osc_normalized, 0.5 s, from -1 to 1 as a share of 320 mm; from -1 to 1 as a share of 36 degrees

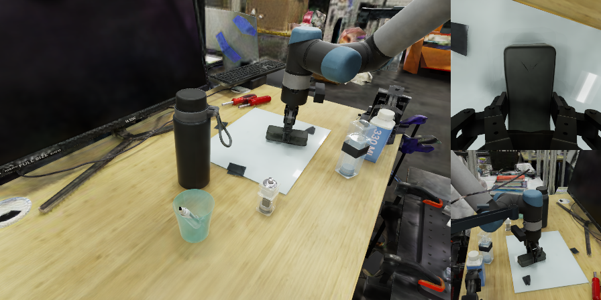R 535 -138 35, 0 0 -100, -30 95 0, 45. Camera 303 581 450, 45 -70 -56, -83 -56 4

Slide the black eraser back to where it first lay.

[-0.001, -0.001, -0.005, 0.000, 0.000, 0.000, 0.42]
